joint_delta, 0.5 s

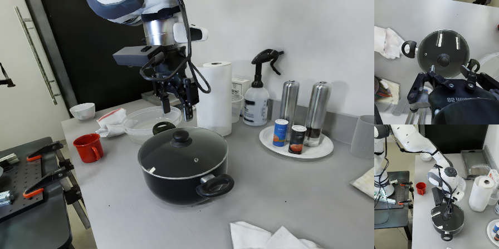R joints -8 17 -25 -122 10 138 -44, 488 -300 205, 1 0 -100, -9 100 0, 82. Camera 256 -669 390, 52 74 -44, 79 -61 -9

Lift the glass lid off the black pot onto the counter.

R483568523496544567469501
